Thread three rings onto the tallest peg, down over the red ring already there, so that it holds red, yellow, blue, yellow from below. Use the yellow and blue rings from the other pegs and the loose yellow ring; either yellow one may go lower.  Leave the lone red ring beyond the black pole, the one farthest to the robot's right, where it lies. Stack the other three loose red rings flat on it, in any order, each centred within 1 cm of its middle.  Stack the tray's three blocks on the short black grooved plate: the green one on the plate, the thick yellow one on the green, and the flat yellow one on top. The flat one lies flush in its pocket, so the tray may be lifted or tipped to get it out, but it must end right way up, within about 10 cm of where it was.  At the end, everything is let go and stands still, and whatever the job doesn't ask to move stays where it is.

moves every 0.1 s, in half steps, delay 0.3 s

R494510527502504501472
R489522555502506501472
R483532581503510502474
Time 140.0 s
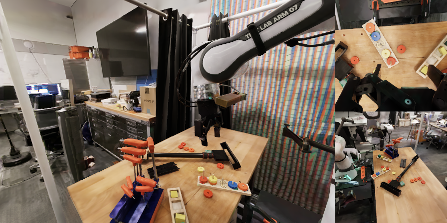C514 R540559366515599493426507434080e616462292

R484538598503512502484
R481538606502512501494
R480538607503512499500
R479536609503512499500
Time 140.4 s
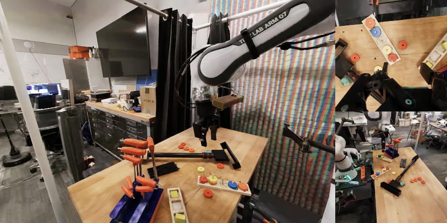C514 R538562373512599494423506437051e613461296

R477536608504512501500
R478536606504512501500
R480536607504512501500
R480536607504512501500
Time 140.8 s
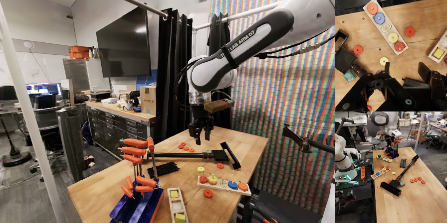C514 R536568387510599494419505442052e604460306

R480538607504512501500
R480538607504512501500
R478538606504512501500
R477538608504512501500
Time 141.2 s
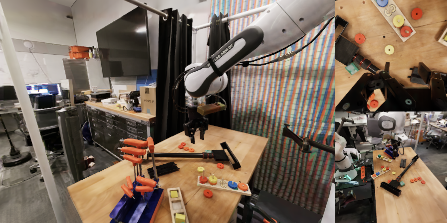C514 R533573401508600495416504446052e597461316

R477538608504514501500
R475538607504514501500
R475538607503514502500
R474538606503514502500
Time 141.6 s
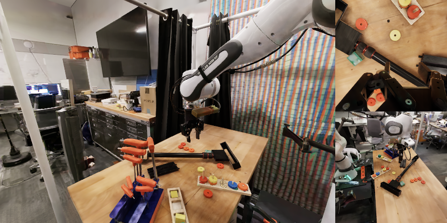C514 R531579415507600496413504451052e590464326

R474540606502516504500
R472540604502516504500
R472540604502516504500
R472542604502516504500
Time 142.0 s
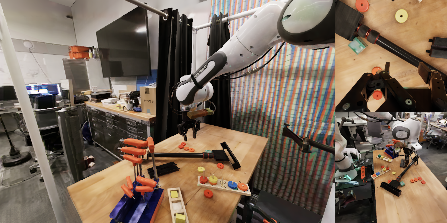C514 R528584428506600498411505455052e584469337

R472542604502516504500
R472546604501516506500
R473550603501516506500
R474550594501516506500
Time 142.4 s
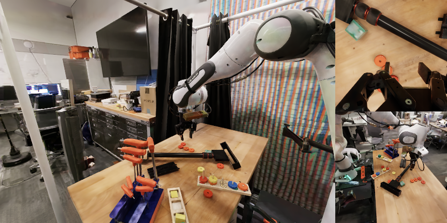C514 R525590443504600498408504462052e578477348

R478540575502514504500
R481538560501512503500
R483536546501512503500
R486532539501512503500
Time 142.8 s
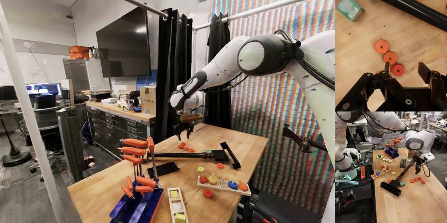C514 R523597454502600499406502467052e574484355

R489530534501510503500
R491526530502508504500
R494522527502508504500
R493518524502508504500
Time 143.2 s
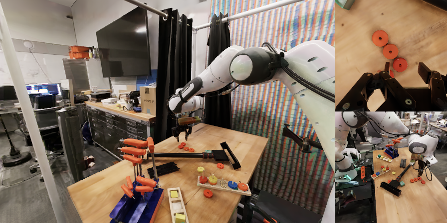C514 R521602459502600499405501470052e572490360

R494516523502508501500
R494516520502508501500
R494516520502508501500
R496512517501506503500
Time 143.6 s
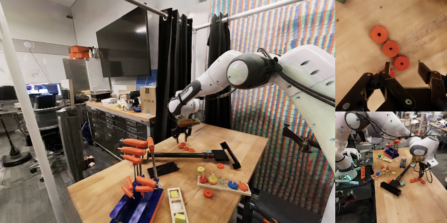C514 R521605461501600499404501472052e571493362

R497508515
R497504512
R498500511
R497500508
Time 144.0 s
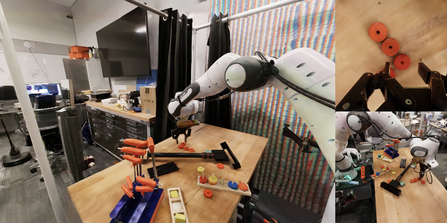C514 R521607462501600499404501473052e571494363

R497500508
R498502506
R499502504
hold
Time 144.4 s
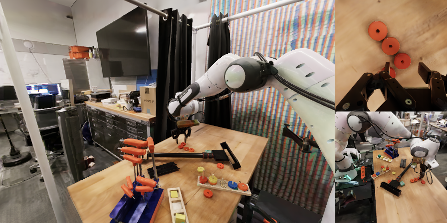C514 R520606463500600499403500474052e571495364

hold
hold
hold
hold
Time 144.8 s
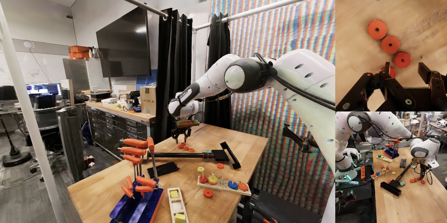C514 R520607464500600499403500475052e571496364

R500508500
R498516499
R498522499
R498524499
R498522499
R498520499
R497520498
R497520498
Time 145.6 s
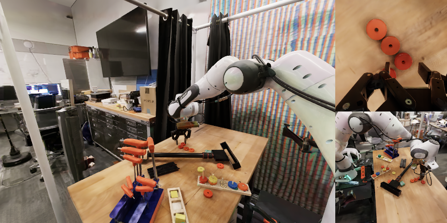C514 R520610464500600499403500475052e570497365

R497518498
R497512498
R497506498
R497502498
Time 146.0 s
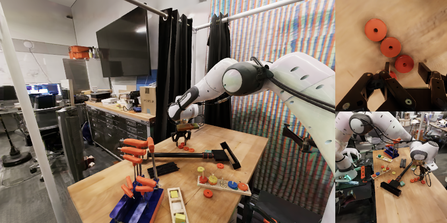C514 R521613464500600499403500475052e570498366

R496500499
R497500498
hold
hold
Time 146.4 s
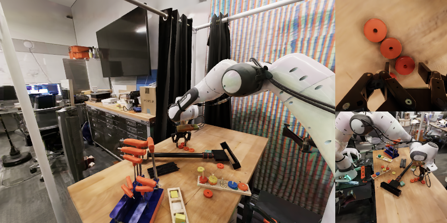C514 R520614464500600500403500475052e570498366

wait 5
R500500500501500498460
R500500500501500498460
R500500500501500498460
R502500501501500498461
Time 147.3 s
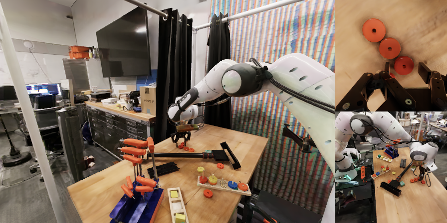C514 R520614464500600499403500475044e570498366

R502500501500500500465
R503500502500500500465
R503500502500500500465
hold
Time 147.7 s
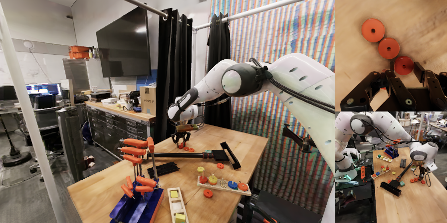C514 R520614464500600500403500475036e570498366

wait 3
R510472514500506500490
R515442525500514500490
R520448538500518500490
R523460537498518499490
R522480532496516499490
R516494526496514499490
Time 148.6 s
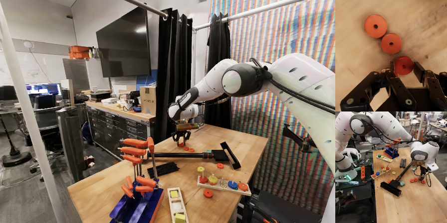C514 R521610468500600501402500480036e570498366

R510504521496512499490
R505506518496510499490
R501504513494508501490
R498508506494506501490
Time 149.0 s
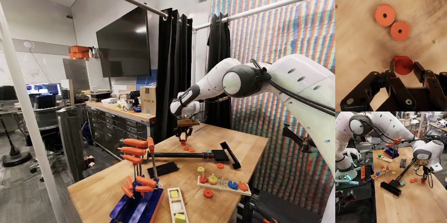C514 R525608473500600502401501487036e571500368

R497510501494504501490
R497514498
R495512497
R495506497
